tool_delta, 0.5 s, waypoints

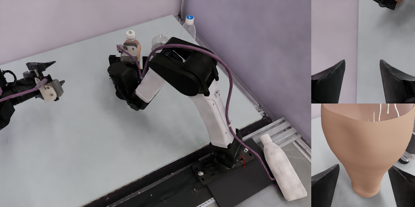R -89 628 613, 6 10 99, 100 0 -6, 85. L -309 514 465, 65 24 73, 25 83 -49, 59. Camera 700, 0 83 56, 100 0 0

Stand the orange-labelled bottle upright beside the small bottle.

R502503463499500498501 L500500500500500500501
